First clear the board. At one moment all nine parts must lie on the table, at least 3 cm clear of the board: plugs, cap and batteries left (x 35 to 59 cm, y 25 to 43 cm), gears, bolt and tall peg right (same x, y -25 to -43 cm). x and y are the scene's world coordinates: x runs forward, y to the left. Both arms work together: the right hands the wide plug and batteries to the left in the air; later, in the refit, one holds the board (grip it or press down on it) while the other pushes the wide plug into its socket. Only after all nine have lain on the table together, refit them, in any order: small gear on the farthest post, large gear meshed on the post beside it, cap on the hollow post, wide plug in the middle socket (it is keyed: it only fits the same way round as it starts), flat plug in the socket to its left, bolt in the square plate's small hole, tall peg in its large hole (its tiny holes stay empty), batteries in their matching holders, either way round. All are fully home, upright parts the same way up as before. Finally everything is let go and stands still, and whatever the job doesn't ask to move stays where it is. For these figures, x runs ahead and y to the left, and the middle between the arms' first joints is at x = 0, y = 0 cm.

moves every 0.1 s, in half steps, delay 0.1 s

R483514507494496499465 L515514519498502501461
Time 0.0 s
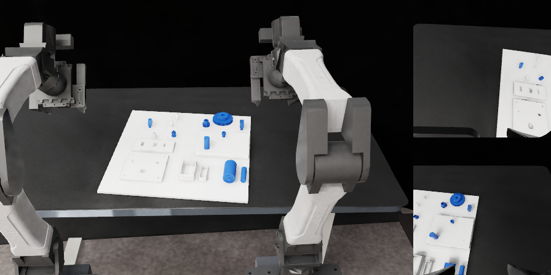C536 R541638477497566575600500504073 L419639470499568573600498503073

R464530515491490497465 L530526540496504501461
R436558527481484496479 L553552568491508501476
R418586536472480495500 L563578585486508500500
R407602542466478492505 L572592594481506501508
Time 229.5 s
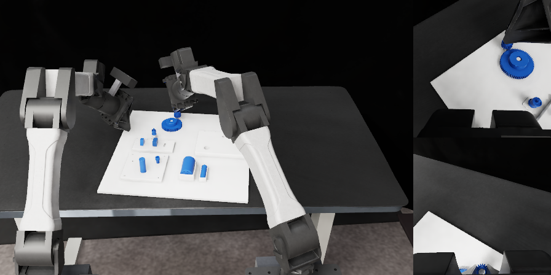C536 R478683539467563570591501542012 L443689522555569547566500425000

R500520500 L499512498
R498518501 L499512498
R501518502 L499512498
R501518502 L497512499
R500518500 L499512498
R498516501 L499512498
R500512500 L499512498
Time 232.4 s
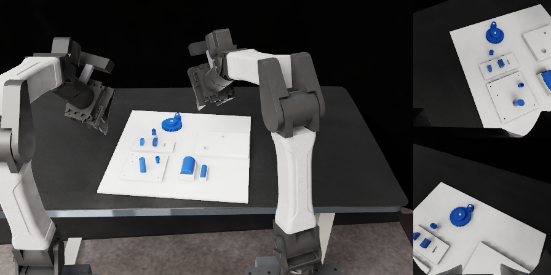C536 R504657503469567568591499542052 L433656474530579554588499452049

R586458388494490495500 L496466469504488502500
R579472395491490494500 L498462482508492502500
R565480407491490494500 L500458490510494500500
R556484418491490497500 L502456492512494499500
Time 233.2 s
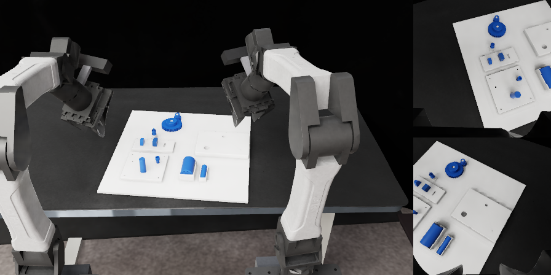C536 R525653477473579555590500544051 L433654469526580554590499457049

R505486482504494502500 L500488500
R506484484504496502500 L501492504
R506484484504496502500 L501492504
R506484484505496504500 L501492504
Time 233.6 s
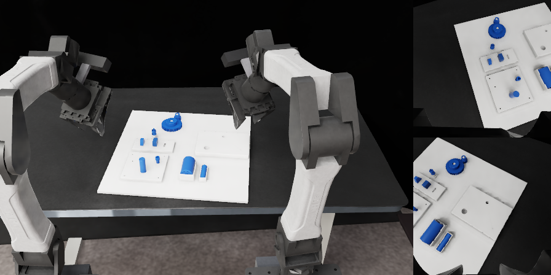C536 R525653476473580554589500545051 L432653469526580554591500458049

R504486488504496502500 L501492504
R502492492 L501492504
R499500496 L501492504
L501492504
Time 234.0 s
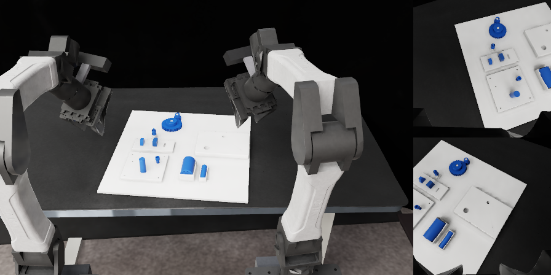C536 R526651475471578555588500547051 L432653469525580555591500458049

L501494504
L501496502
hold
hold
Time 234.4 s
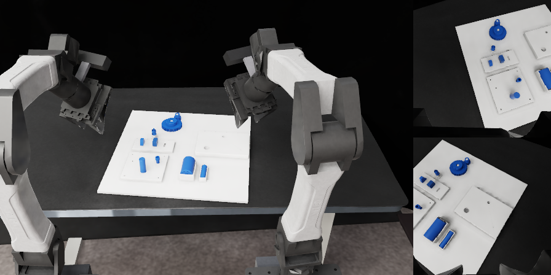C536 R526651474471578555588500547051 L432652469525579555591501458049

hold
hold
hold
hold
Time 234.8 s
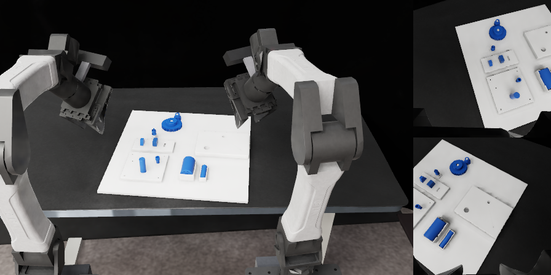C536 R526651474471578555588500547051 L432652469525579555591501458049

hold
hold
hold
hold
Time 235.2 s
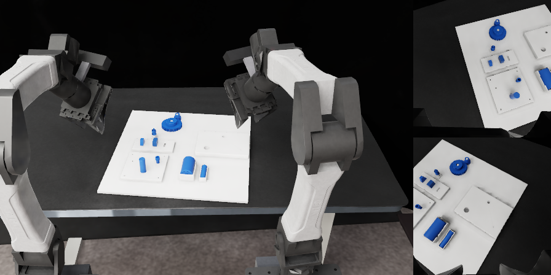C536 R526651474471578555588500547051 L432652469525579555591501458049

hold
hold
hold
hold
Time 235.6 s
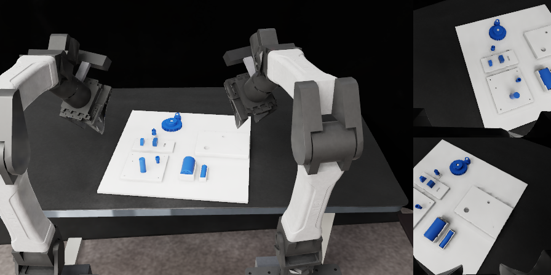C536 R526651474471578555588500547051 L432652469525579555591501458049

done
